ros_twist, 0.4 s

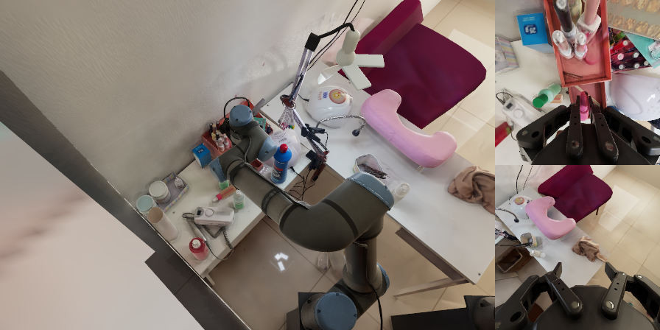R 379 -365 417, 46 0 -89, -1 -100 0, 87. L 574 604 128, 3 2 -100, 58 -82 0, 18. Camera -54 558 1281, 46 2 -89, 2 -100 -1

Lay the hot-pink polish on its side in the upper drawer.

right_twist: {linear: {x: 0.000, y: 0.000, z: 0.000}, angular: {x: 0.00, y: 0.00, z: 0.00}}
right_gripper: {position: 0.087}
left_twist: {linear: {x: -0.006, y: 0.001, z: -0.044}, angular: {x: -0.09, y: 0.13, z: 0.00}}
left_gripper: {position: 0.000}
